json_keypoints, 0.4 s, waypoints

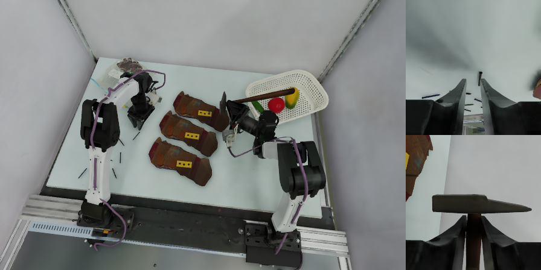R 461 -107 166, 49 87 -8, 5 7 100, 20. L 401 277 31, -9 5 -99, -43 -90 -1, 19. Camera -91 -43 955, 46 3 -89, 10 -99 2
{"right": {"points": [402.7, -210.8, 175.7, 460.4, -108.0, 146.0, 462.3, -105.3, 185.5]}, "left": {"points": [412.2, 271.0, 150.5, 392.6, 259.2, 31.0, 409.4, 294.9, 31.3]}}

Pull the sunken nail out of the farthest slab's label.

{"right": {"points": [402.8, -210.8, 175.2, 461.1, -107.3, 155.2, 462.1, -105.9, 175.2]}, "left": {"points": [404.6, 267.2, 150.3, 377.3, 259.5, 32.1, 394.5, 295.0, 32.3]}}
